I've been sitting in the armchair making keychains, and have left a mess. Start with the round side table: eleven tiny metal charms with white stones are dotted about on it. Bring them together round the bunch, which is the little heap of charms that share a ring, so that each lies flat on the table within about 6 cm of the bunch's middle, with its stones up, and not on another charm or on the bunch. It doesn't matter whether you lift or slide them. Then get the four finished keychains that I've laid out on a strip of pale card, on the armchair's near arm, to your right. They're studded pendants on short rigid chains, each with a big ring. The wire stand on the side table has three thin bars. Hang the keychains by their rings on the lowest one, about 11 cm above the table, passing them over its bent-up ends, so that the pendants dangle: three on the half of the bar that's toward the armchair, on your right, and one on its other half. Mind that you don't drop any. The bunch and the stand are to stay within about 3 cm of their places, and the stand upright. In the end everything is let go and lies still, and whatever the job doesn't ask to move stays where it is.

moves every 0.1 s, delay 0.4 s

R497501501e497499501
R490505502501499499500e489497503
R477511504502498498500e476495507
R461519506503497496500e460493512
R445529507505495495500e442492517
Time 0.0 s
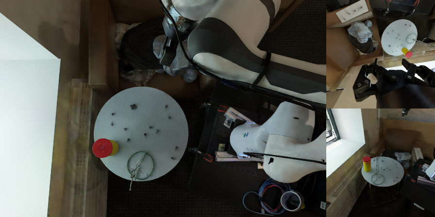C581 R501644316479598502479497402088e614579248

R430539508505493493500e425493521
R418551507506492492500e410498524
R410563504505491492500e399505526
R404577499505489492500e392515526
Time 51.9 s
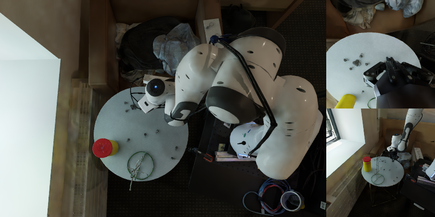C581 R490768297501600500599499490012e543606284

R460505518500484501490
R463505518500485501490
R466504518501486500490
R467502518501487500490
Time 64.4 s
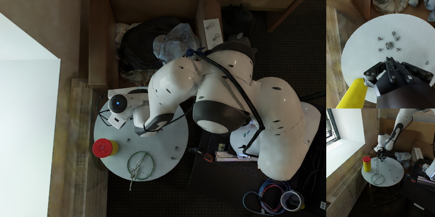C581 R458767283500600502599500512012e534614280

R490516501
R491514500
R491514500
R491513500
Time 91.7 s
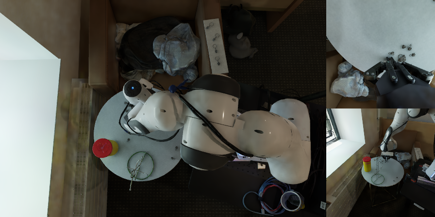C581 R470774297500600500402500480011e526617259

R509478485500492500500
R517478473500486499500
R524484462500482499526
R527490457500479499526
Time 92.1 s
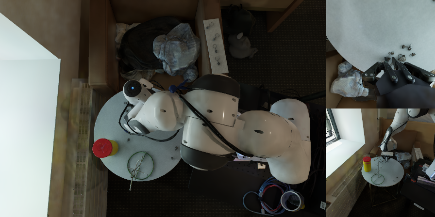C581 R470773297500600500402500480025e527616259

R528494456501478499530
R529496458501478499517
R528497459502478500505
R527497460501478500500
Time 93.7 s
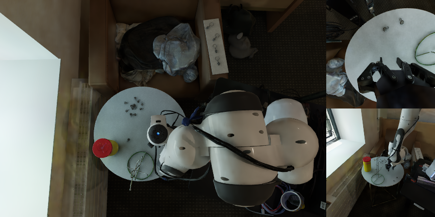C581 R497769251501600500434500425056e536602245

R522496460500479500500
R519496464500481501500
R516497469500483501500
R511502477500485501500
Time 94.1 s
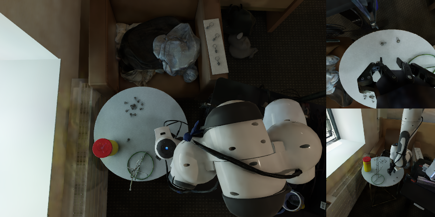C581 R504769238501600500449500414056e538601239

R508506484500487500500
R504508488500488500500
R503511491500490500500
R501513494500492500500
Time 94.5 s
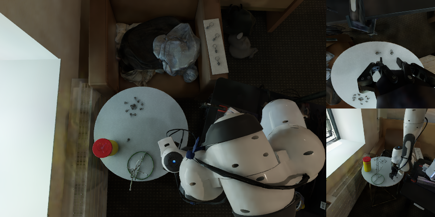C581 R510769228501600500461500408056e539601234

R501516495500493500500
R500517496500494500500
R499518496500495500500
R498518496500496500500
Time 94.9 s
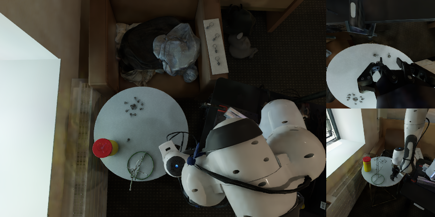C581 R511769226501600500467500406056e539601233

R497516495499496500500
R495514494499496500500
R494512494499496500500
R494511494499496500500
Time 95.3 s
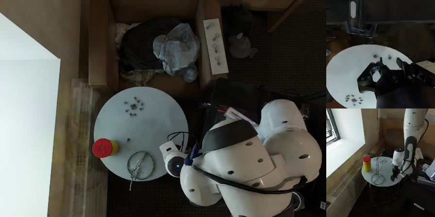C581 R512771227501600501468501405056e538603232

R494511495499496500500
R494511495499496500500
R495510496
R496508498
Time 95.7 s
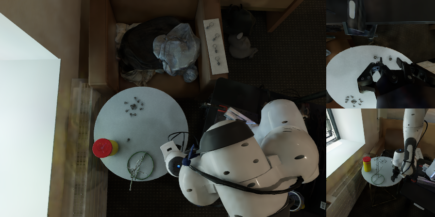C581 R513772226501600501468501405056e537604232

R498505500
R499501501
R500498501
R500497501
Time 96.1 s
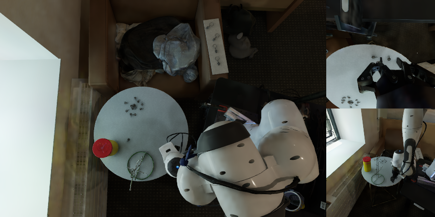C581 R511774225501600500472500404056e535606232

R500497500
R501497499
R501497499
R501497499
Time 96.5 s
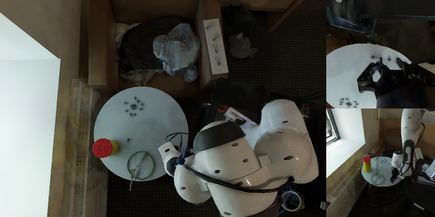C581 R511775225501600500472500404056e534607232

R501497500
R501497500
R501497500
R501497500
R501497500
R501497501500500500489
R501497501500500500489
R501497501500500500483
R503498502500500500493
R503499502500500500487
R502500501500500500494
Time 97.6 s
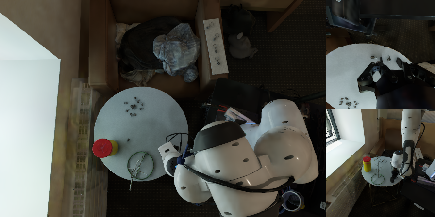C581 R511775225500600500472500404045e534607232

R500500500500500500487
R499500499500500500493
R499500499500500500487
R499500499500500500494
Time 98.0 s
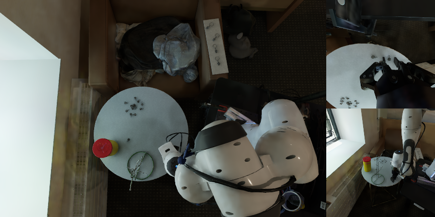C581 R511774225501600500472500404032e535606232

R499500499500500500487
R499500499500500500493
R500500500500500500481
R500500500500500500488
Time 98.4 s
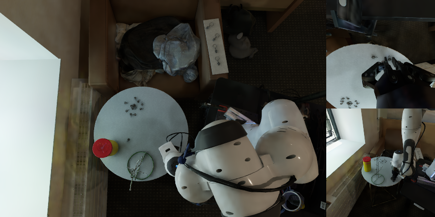C581 R511774225501600500472500404019e535606232

R499491501500500500488
R498481503500501500488
R490478514
R485478526500503499490
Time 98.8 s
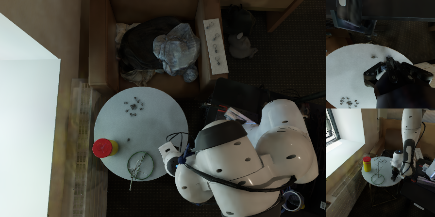C581 R511774225501600500472500404012e535606232

R479484538501504499490
R475491544501504499490
R474497545501504499490
R471502542500503499490
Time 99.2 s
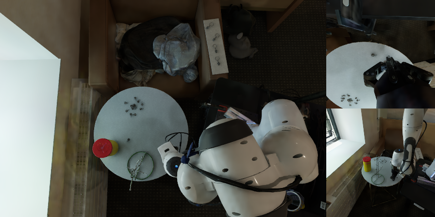C581 R509770226500600499471499404012e537603234

R469504541500503499490
R467505540500503499490
R467506541500503498490
R467507541500503498490
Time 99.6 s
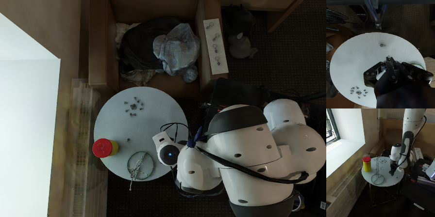C581 R502767239499600500467500406012e539600240

R467509541500503498490
R467511542500503499490
R467513542500503499490
R467515542501503498490
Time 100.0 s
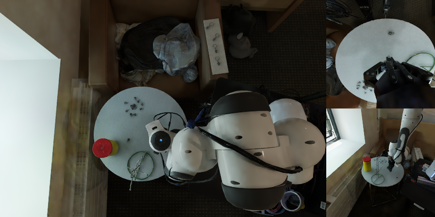C581 R494765251500600500463499407012e538600247

R467516542501503498490
R466516542501503498490
R465516542501503498490
R465516543501503498490
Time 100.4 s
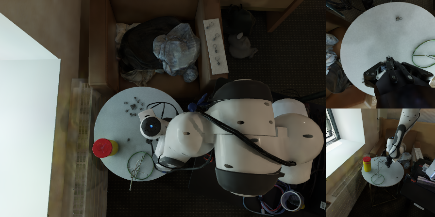C581 R485764262499600499460499408012e537601252

R465516544501503498490
R466516544501503499490
R466517544
R466517544501502498490
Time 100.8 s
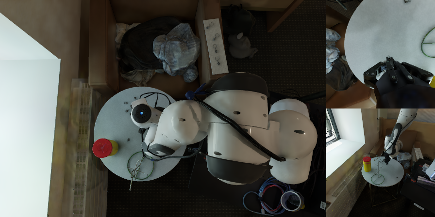C581 R477764274499600499456499410012e535604256

R466517544500502498490
R465517543501503498490
R473517532
R475518529
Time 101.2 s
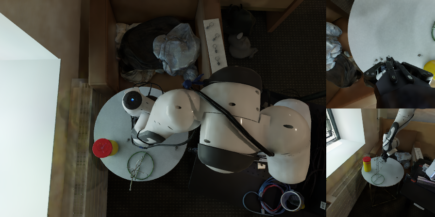C581 R469764286499600499453499412012e533607261

R477519525501500498490
R478518524501500498490
R482517521
R485521518501500498490
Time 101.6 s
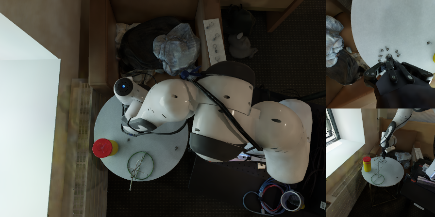C581 R461764296499600499449499414012e531611265

R488524514
R489525511
R490526510501500498490
R491524508
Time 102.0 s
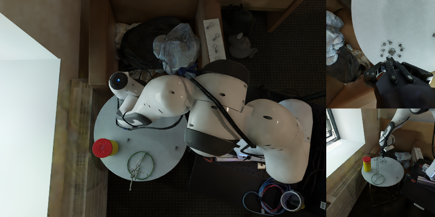C581 R457764302499600499448499414012e529615267

R492523507
R493523505
R494521504
R494521503
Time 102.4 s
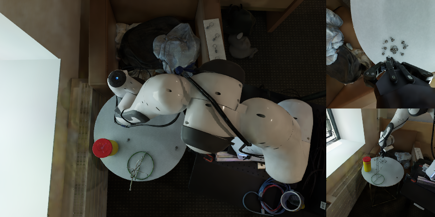C581 R456767304499600499448499415012e527618268

R494520503
R494518503
R495517503
R495516503
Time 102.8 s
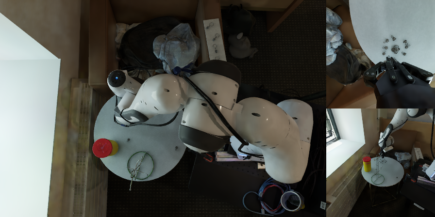C581 R455770304500600499448499415012e526620269

R495515502
R495514502
R496511502
R498506501
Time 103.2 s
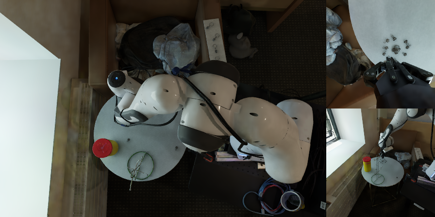C581 R455771304500600499448499415012e526621269

hold
R500497500
R502498499
R502498499
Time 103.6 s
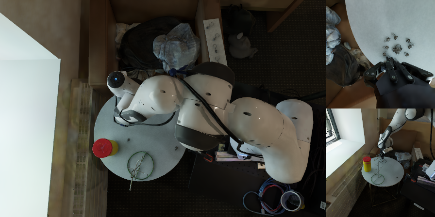C581 R454775305500600499448500415012e524624269

R502498499
R502498499
R502498499
R502498499
R502498499
R502498499
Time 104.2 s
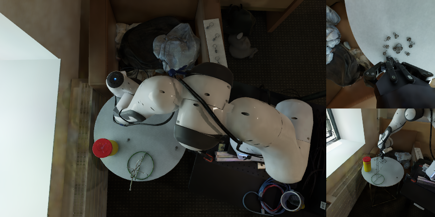C581 R454775305501600500448500414012e524625269

R502498499
R502498499
R502498499
R502498499
R502498499
R501498499
R501497499
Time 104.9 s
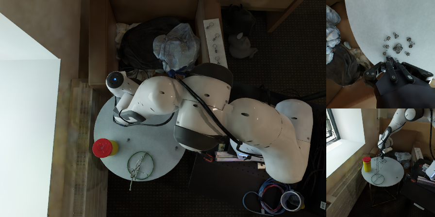C581 R454775305501600500448500414012e524625269

R500497499
R500498499
hold
hold
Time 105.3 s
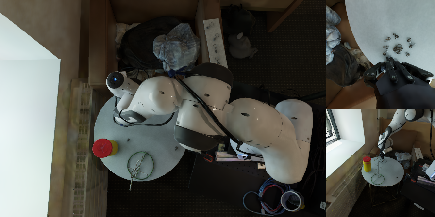C581 R454775305501600500448500415012e524624269

hold
hold
hold
R499501501500500500514
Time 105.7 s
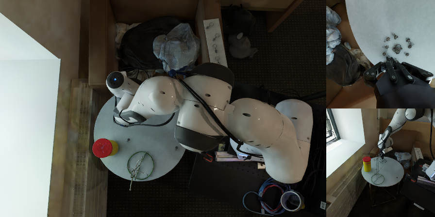C581 R454774305501600500448500415011e524624269

R499500501500500500513
R501491499500498500513
R502481498500496500500
R512478488500490500500
R522478477499484500500
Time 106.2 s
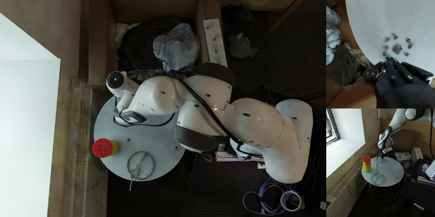C581 R454774305501600500448500415020e524623269

R532484467499479500527
R536490462499476501527
R538494460499475501530
R538496461499475501517
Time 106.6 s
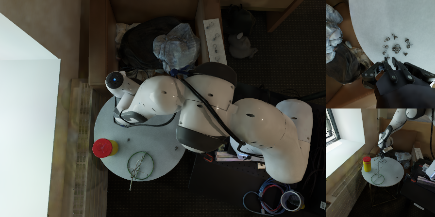C581 R456770304501600501453501412025e526620268

R537496462499475501500
R535495464499475502500
R534495464499475502500
R534494464499475502500
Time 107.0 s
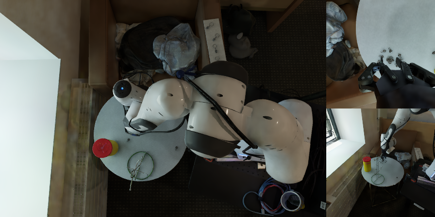C581 R466769292502600501474501404056e530613266

R534494464499475502500
R533494465499475502500
R533493465499475501500
R533493465499475501500
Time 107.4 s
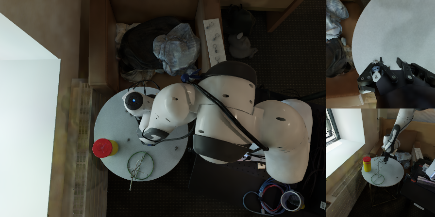C581 R477769281502600500497501400056e533608263

R532493465500475502500
R531493465500475502500
R532494465500475502500
R532494466500475502500
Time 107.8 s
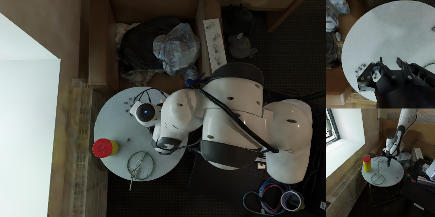C581 R487769271503600500520500402056e535605261

R531493468500475502500
R531493470500475502500
R530493471500475502500
R530493472500475502500
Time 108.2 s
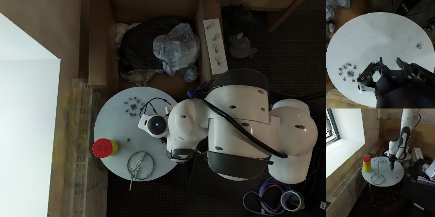C581 R498769259502600500542499409056e537602256

R527493473500476502500
R524494477500478502500
R518494481501481502500
R511500488501484502500
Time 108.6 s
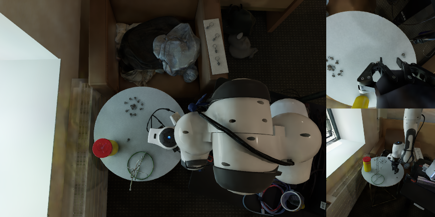C581 R509769248502600500562498422056e537601250

R505504494501486502500
R501507498500488502500
R499510501500490502500
R497513504500492502500
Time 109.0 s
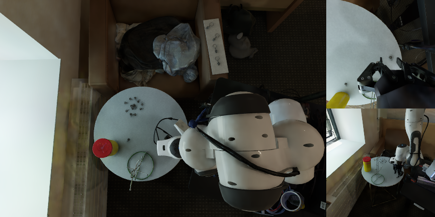C581 R517769240502600500575498434056e538600244

R496515505500495502500
R495516505500496501500
R494516504500497501500
R492516504501497501500
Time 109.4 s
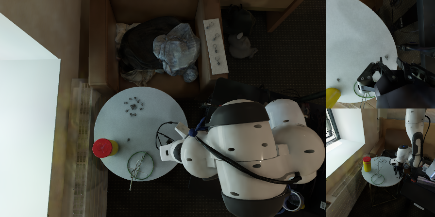C581 R519769238502600500580499441056e538601241

R490514504501497502500
R489512504501497502500
R489511504500497502500
R489509505500497502500
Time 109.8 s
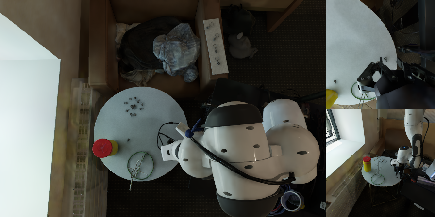C581 R520772238502600500581498441056e536603240

R489509505500497502500
R489508505
R491508505
R494507504
